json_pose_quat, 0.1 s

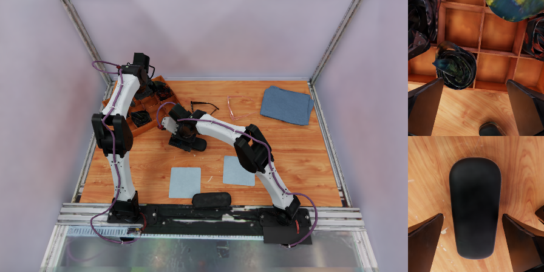R 328 100 39, 21 36 -91, 96 -24 13, 81. L 482 309 153, 40 36 -84, 65 -76 -1, 88. Camera -183 -6 952, 51 3 -86, 2 -100 -2
{"right": {"position": [0.328, 0.100, 0.039], "rotation": [0.074, -0.762, -0.611, -0.200], "gripper": 0.081}, "left": {"position": [0.482, 0.309, 0.153], "rotation": [0.102, -0.902, -0.330, -0.261], "gripper": 0.088}}

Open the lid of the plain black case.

{"right": {"position": [0.330, 0.100, 0.039], "rotation": [0.074, -0.764, -0.609, -0.201], "gripper": 0.080}}
